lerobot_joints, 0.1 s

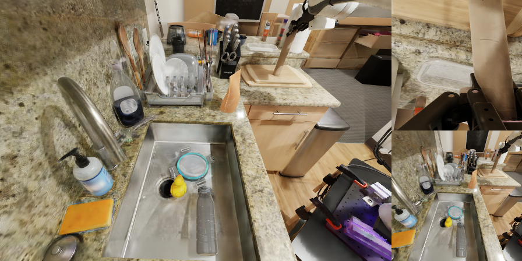R joints -29 46 -4 -58 14 143 -18, 790 -460 274, 59 -24 -77, 38 93 0, 26. Camera 280 615 483, 57 -44 -69, -60 -80 2
{"j1.pos": -28.5, "j2.pos": 46.5, "j3.pos": -4.5, "j4.pos": -58.1, "j5.pos": 14.4, "j6.pos": 142.9, "j7.pos": -17.8, "grip.pos": 30}

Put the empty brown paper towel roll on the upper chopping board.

{"j1.pos": -28.5, "j2.pos": 46.5, "j3.pos": -4.5, "j4.pos": -58.1, "j5.pos": 14.4, "j6.pos": 142.9, "j7.pos": -17.8, "grip.pos": 73}
